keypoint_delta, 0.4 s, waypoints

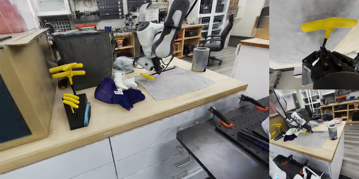R 139 341 873, 30 86 41, -58 -18 80, 10. Camera 374, -3 47 88, 100 6 0

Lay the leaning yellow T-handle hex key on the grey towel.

R499504492492498511502501495
